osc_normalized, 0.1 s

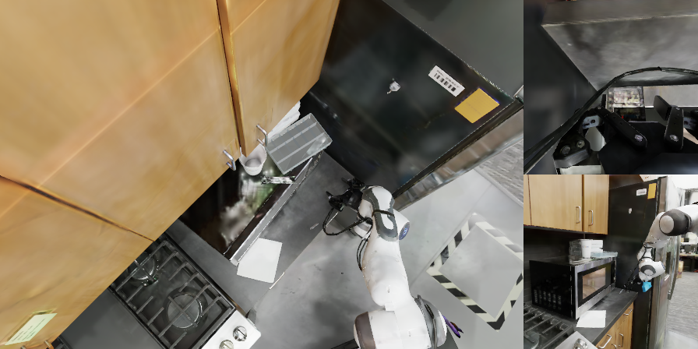R 689 -106 80, 75 27 -60, -34 94 0, 81. Camera 437 300 1589, 26 -10 -96, -37 -93 0

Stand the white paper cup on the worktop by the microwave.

[-0.023, 0.010, 0.127, 0.003, -0.010, 0.018, -1.00]
